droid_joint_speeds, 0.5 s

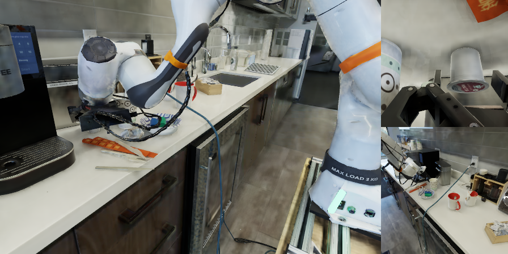R joints 19 36 3 -97 -70 147 100, 738 223 37, 61 -28 -74, 40 92 -2, 67. Camera 87 641 336, 48 -78 -40, -84 -54 5

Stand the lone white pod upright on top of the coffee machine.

[-0.01, 0.00, 0.01, 0.00, 0.01, 0.00, 0.00, 0.96]
